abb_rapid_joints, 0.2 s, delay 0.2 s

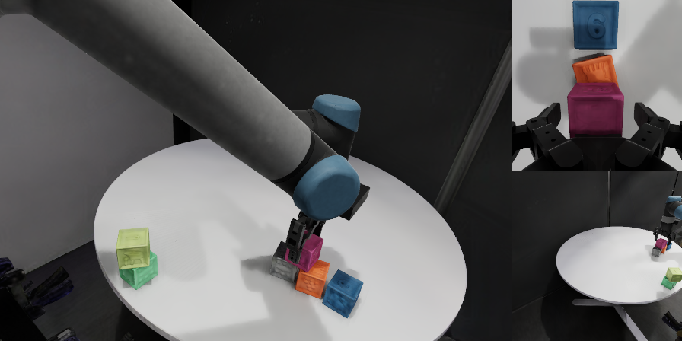R joints -217 -56 94 -127 -90 53, 596 -282 91, -1 0 -100, -100 0 1, 85. Camera 115 -449 515, 75 47 -47, 58 -81 10
MoveAbsJ [-217.0,-56.3,93.5,-126.8,-90.2,52.8], vmax, fine, tool0;
g_MoveTo 84.8;

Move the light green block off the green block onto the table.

MoveAbsJ [-216.6,-64.5,94.4,-119.9,-89.8,56.4], vmax, fine, tool0;
g_MoveTo 85.0;
